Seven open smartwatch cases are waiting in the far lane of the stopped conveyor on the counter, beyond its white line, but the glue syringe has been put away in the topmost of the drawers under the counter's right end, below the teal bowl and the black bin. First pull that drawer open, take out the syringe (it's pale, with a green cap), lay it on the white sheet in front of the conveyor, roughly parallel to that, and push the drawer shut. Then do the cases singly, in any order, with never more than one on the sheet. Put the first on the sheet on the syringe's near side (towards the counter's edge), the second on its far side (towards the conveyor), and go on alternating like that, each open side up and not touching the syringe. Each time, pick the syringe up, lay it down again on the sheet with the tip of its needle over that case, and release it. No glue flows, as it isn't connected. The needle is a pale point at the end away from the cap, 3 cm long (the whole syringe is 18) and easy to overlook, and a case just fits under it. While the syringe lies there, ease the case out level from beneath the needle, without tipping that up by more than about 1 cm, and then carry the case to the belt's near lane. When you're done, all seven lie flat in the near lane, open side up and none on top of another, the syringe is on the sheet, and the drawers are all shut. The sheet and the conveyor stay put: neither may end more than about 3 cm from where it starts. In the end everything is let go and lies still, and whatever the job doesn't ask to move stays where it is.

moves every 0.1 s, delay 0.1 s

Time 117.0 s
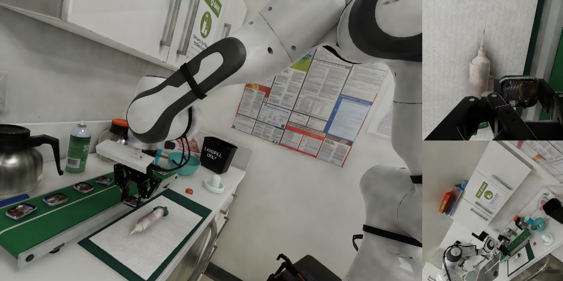C513 R471596377502600499404503529046e556461337

R550508443500508502490
R539519458500506502490
R525524478501505502490
R513527491501505502490
R504523498500505502490
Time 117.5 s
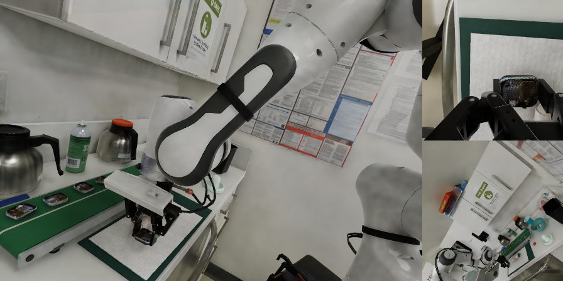C513 R487602358503600500406503533046e564455332

R498521501500505502490
R495517503499504502490
R494514504499503502490
R493510505499503502490
R492507505499503502490
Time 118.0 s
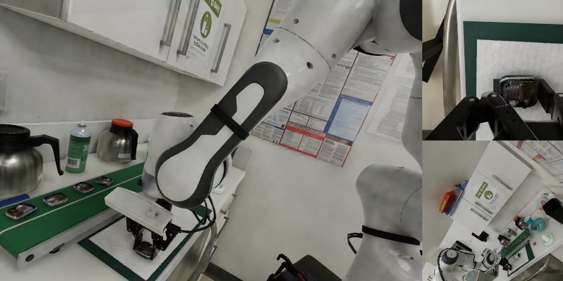C513 R489610357503600500406502535046e560457331

R492503505499502502490
R492503505499502502490
R492503505
R492503505
R492503505
R492503505
R492503505
R492503505
R494499504500502502517
R496495502500502502517
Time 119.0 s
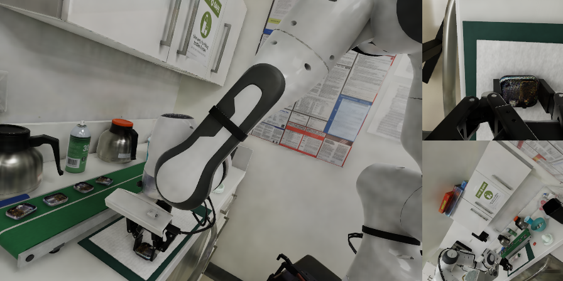C513 R490610357502600500406502535046e560457331

R497489502500502502517
R498484502500502502510
R498470508
R499457514
R496461537499504501500
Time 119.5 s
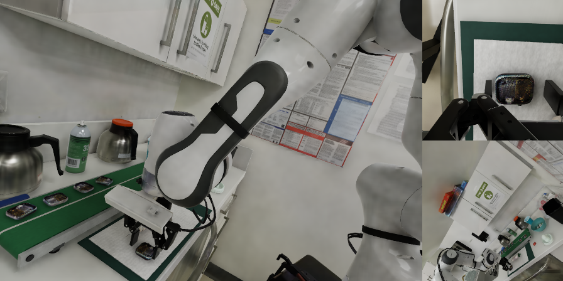C513 R488608358501600501406501534063e561457332

R493469556498505500500
R490481565498505500500
R487490567499504499500
R487496552499503499500
R486500537
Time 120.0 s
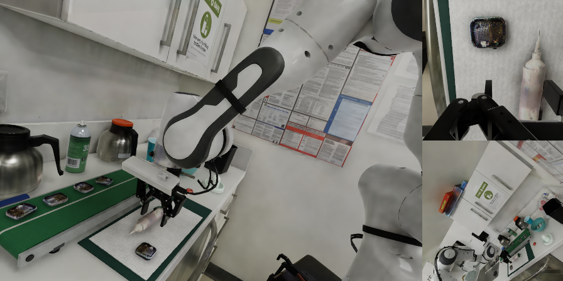C513 R487599376499600501407499538063e565455337

R488502520
R489501510
R491500505
R493498504
R493498503
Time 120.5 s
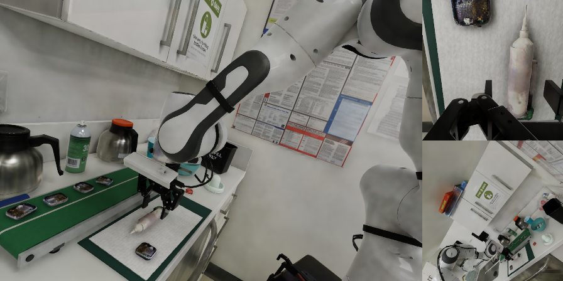C513 R485600383500600502408500538063e562457338

R494497503
R494498504
R497499504
R499500503
hold
